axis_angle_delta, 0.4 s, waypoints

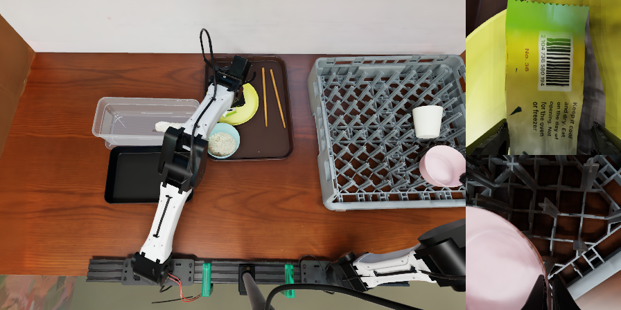R 249 -587 144, 45 -9 -89, -58 -79 -21, 4. L 552 67 24, 40 10 -91, 23 -97 0, 49. Camera 38 35 903, 34 1 -94, 1 -100 -1

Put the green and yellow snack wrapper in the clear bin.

right position: 0.0 0.0 0.0; rotation: 0.02 0.90 -0.44 0.1; gripper: 0.0
left position: 0.1 0.1 0.0; rotation: 0.95 -0.26 -0.18 0.5; gripper: 0.1
